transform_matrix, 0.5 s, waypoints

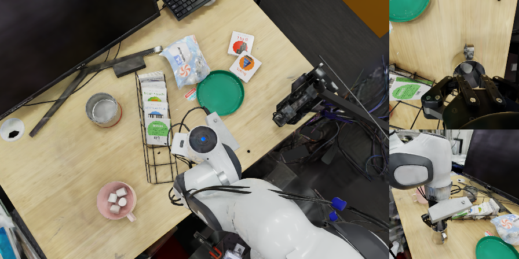R 407 -73 78, 0 -1 -100, -98 21 -1, 30. Camera 327 44 1170, 14 -15 -98, -71 -71 1
matrix: -0.208 -0.978 0.004 0.407 -0.978 0.208 -0.010 -0.073 0.009 -0.006 -1.000 0.078; gripper: 0.030

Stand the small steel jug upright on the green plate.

matrix: -0.217 -0.976 -0.005 0.406 -0.976 0.217 -0.005 -0.071 0.006 0.003 -1.000 0.109
